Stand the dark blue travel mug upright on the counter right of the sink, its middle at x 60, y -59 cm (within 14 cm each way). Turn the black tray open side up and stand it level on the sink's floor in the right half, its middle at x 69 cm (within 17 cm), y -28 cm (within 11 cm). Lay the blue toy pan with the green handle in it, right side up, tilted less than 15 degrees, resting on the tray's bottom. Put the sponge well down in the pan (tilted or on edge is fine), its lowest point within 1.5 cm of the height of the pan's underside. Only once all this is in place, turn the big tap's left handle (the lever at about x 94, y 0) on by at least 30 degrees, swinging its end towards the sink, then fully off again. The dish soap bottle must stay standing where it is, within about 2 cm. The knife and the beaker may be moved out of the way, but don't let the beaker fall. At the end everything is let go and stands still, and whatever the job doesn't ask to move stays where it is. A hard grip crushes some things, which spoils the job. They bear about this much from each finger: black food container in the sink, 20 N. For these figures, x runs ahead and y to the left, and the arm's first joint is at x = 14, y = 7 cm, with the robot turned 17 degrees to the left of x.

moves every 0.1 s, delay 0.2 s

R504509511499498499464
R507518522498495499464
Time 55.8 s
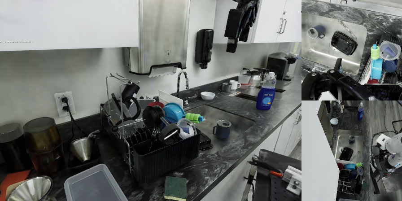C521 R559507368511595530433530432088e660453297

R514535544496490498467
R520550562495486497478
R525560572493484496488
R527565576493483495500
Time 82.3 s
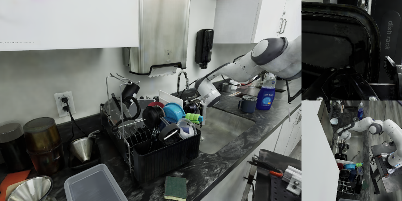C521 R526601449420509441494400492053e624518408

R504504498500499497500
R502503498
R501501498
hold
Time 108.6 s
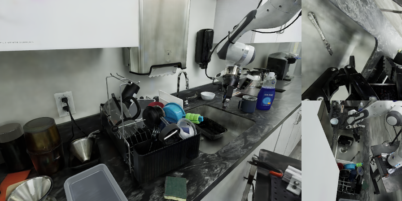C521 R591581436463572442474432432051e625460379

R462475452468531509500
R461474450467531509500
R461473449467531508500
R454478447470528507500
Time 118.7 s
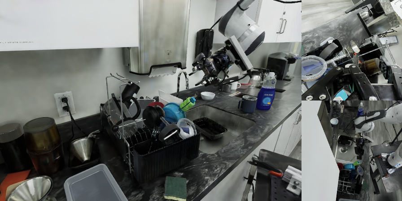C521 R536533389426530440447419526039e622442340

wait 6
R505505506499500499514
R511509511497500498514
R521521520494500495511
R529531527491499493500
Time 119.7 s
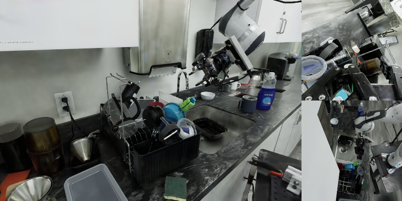C521 R537533390425529440447420527051e622442342

R525543531489499492500
R519550531486499491500
R510546525487498493500
R505540519490497494500
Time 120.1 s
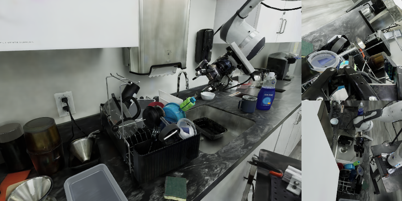C521 R544543396426530440442426535053e622445350

R502526514494497496500
R502514510497497497500
R502505507499498498500
R503501505500498498500
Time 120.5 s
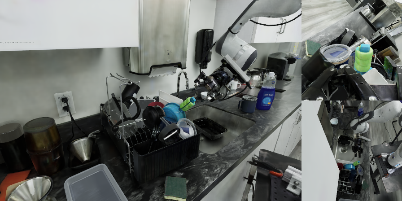C521 R544552400427526437440432542053e620449362

R504500503501497498500
R504501502501497498500
R503501502
hold
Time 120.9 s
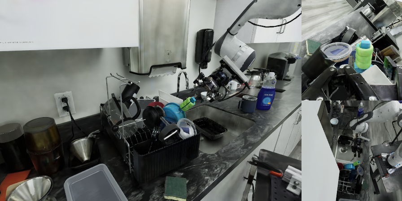C521 R544553401428527437439433541053e620450363

hold
hold
hold
hold
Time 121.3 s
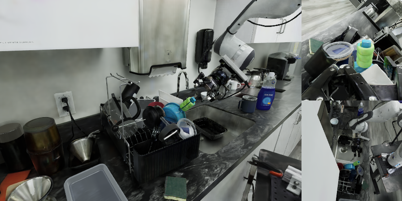C521 R545553401429529436437433540053e620450364

hold
hold
hold
hold
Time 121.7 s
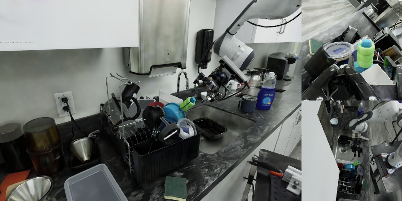C521 R545553401429528435437433540053e620450364

R495502495499501500500
R489504491
R481508485498501500500
R474511480497502500500
R472513479498503500500
R473514479499503499500
R478512483500503499500
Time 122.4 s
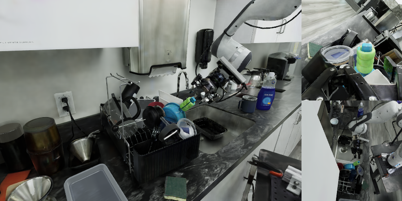C521 R540554397430525433437434541053e619451365

R483509488501504499500
R489507493501504499500
R493505497501504500500
R495505499502504500500
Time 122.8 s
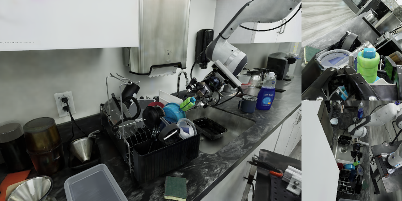C521 R535556393431525432437434541053e617451365

R495505499502504500500
R496505499502504500500
R496505499502504500500
R497504498502503500500
R498502498
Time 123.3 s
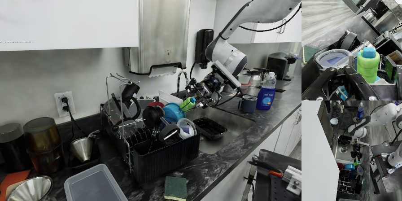C521 R534557393430525433437434542053e617451365

hold
R501498499
R502497500
R502497500
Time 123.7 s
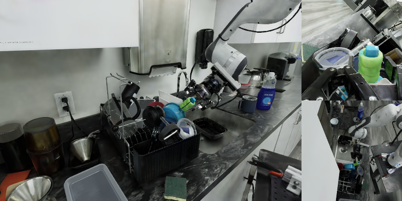C521 R533558392428525435438434543053e617451365

hold
hold
hold
hold
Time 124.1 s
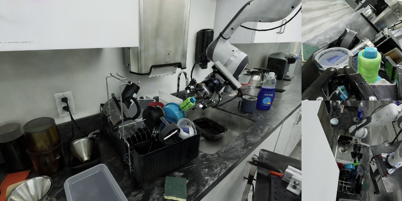C521 R534557392428526436438434542053e617450363

hold
R499501500499500500460
R499501501499500500460
R499501501499500500460
R499501501499500500462
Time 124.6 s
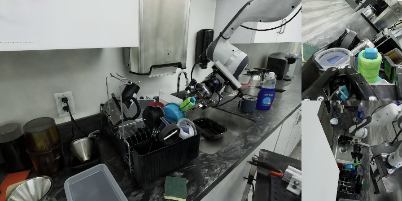C521 R534557392428526436438434542039e617450363

R499501501499500500465
R499501501499500500465
R499501501499500500465
hold
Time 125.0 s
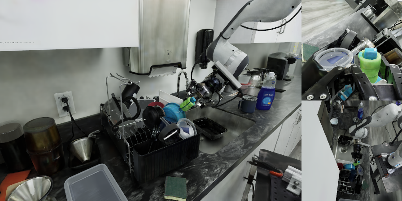C521 R534557392428526435438434542036e617450363

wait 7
R499499501
R499496502
R498491502
R498485502
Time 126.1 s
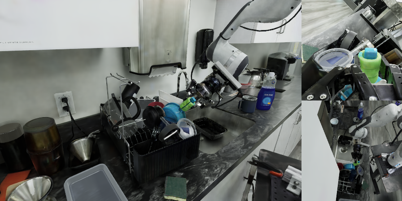C521 R534557392428525435438434543036e617450364

R498480502
R499475501
R500473500
R501473499
R501474499503499501490
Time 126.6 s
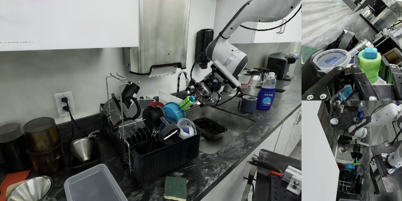C521 R533556393428525435438436544036e617450364

R501476499503499502490
R502477499503499502490
R502477498503499502490
R502477498503499502490
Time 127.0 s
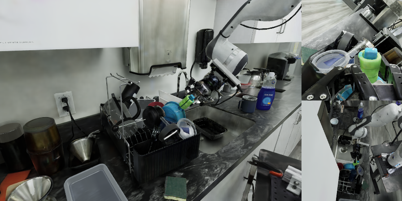C521 R533555393428525435437437545036e617450363

R502477498503499502490
R502479498503499502490
R502483497503499502490
R503485497502499503490
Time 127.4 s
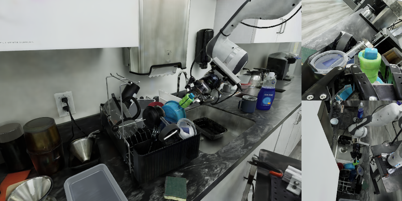C521 R533553393428526436437437545036e617449362

R503488496502499503490
R504489496501499503490
R504489496501499503490
R503492498
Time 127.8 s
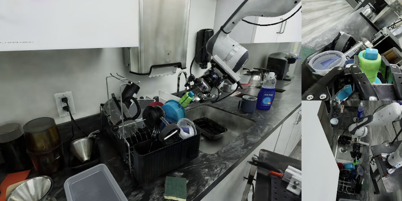C521 R533551393428527436437436543037e618448359

R502506500
R500518501499502497490
R500523501498502497490
R499522504498502497490
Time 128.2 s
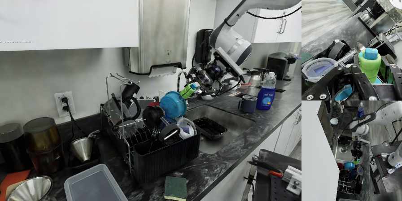C521 R534544392429525435439432541036e619446356

R497516505
R497511506
R496507505
R497504505
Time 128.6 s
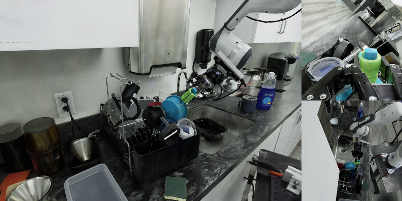C521 R534548391428525435438434544036e618447357

R497501503
R497498502
R498496501
R499496500
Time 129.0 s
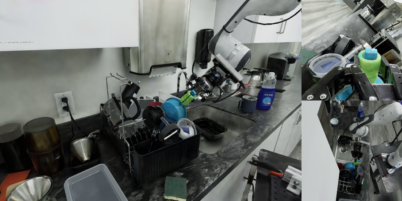C521 R534550392428526436438435544036e618448359

R499496499
R499496499
R499496499
R500496499
R500496499
R500496499
R500496499
R500496499
R500496499
R500494499
R500492499
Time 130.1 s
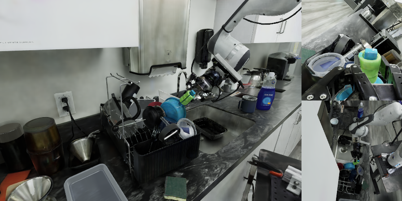C521 R533550393428526436438435543036e618448359

R500487499
R500482499
R501478499
R501474499
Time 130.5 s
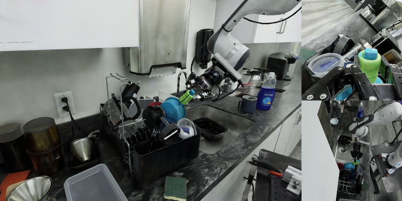C521 R533549393428527436437436544036e618448359

R502474498501499503490
R503473498501499503490
R504475497501499504490
R505482498
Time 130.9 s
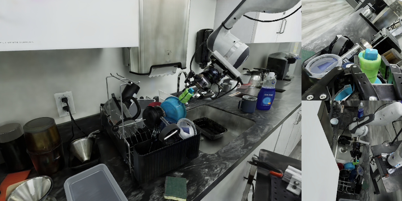C521 R532546393429527435436436543037e618447357

R506494498
R506502498
R507506498497502499490
R506507498497502499490
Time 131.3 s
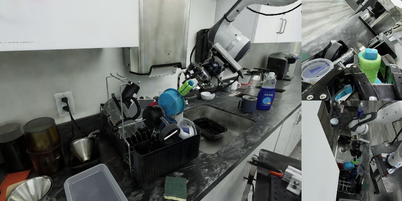C521 R532540393429527435438433540036e619446354

R506506499
R503504500
hold
hold
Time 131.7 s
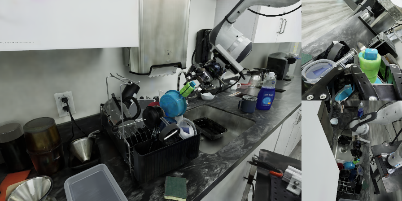C521 R533542392429526435438434542036e619446354

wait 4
R500492499502500502490
R502484498504500504490
R505469495508500507490
R509455492512500510490
R512446489514500511490
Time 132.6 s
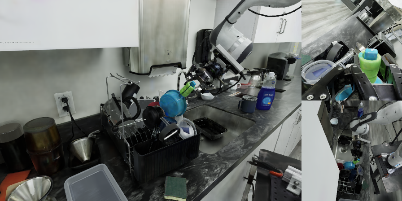C521 R533540392428525435439433543036e619445353

R514442485516500512490
R529451492520500508490
R542460500523499504490
R560481513525498496490
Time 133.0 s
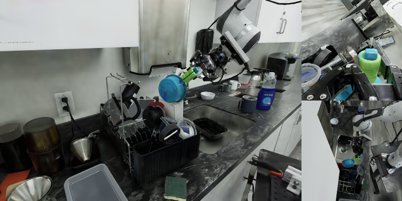C521 R536524392425524438447422533036e622442341

R572498523526498490490
R574516534527497486490
R571527543528496484490
R562541553529496483490
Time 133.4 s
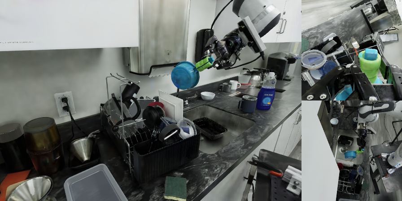C521 R551519397427539444443419517036e626441331

R554550559529495482490
R548557563529494482490
R545561566528494482490
R544564569527493482490
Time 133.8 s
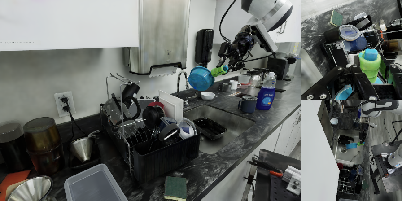C521 R570530411436565458430429497036e627441330

R544564569527493481490
R544563570527493481490
R544562570527493481490
R542562568527493481490
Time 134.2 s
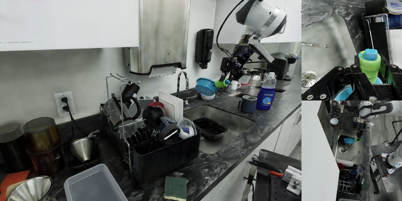C521 R584549430451584476418446479036e626441337

R541563566527492481490
R537565561525492482490
R533566558523492483490
R527568554520492485490
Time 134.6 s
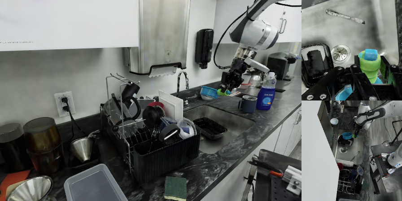C521 R599570452470595501410472466036e625445351

R522570552518492487490
R516571549516492488490
R511571549515492489490
R507570550514493490490
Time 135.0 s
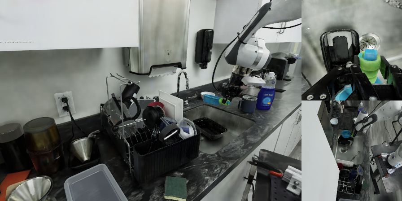C521 R608590465483597517408490462036e624452367

R505570551513493491490
R502558545511493492490
R500547539509493493490
R497527529507493495490
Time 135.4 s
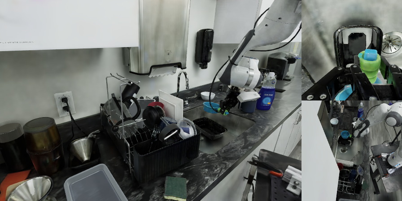C521 R613610475491596527408502461036e623464383

R495511521506493497490
R494500515505493497490
R494495511504494498490
R493495509503494498490
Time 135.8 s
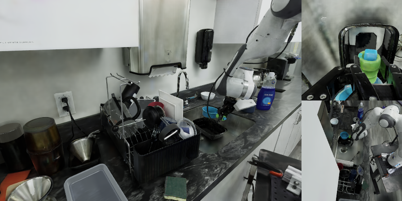C521 R613618480493595530408506460036e622472391

R494496508503494498490
R494497505502495498490
R496499503502496499490
R497500501
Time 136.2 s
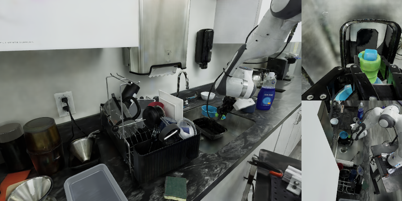C521 R613617482493595531410507458036e622472391

hold
R501502499
R502501499
R502501499
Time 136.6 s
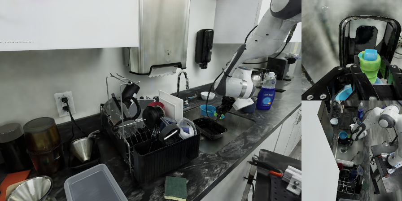C521 R611617483493594533411509455036e622472391

hold
hold
hold
hold
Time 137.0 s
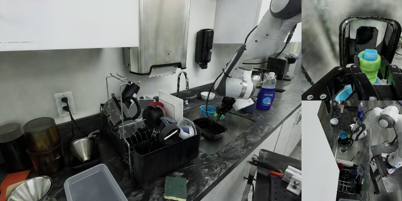C521 R612617482493594533411509455036e622473391

hold
hold
hold
hold
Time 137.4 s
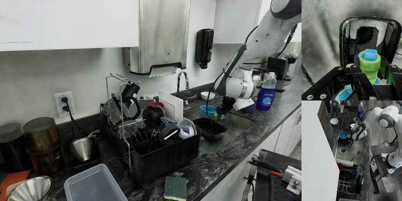C521 R612617482492594532411508455036e621473391

hold
R499507501498501499490
R497514502497501498490
R495528505495502497490
R492540509493502496490
R490546512493503497490
R491547514493503497490
R494542514495503498490
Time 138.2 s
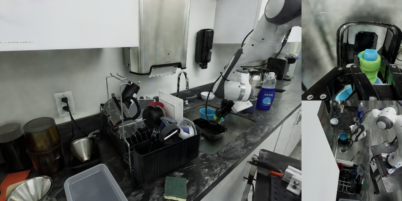C521 R611624482494596529411508455036e619477394

R497536512497502498490
R499530511498502499490
R499527509
R500522508
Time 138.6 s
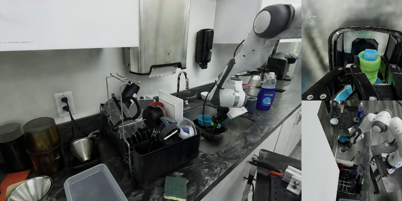C521 R609636484496597525411508455036e615486399

R500519507
R500517507501502500490
R500516506
R500513506
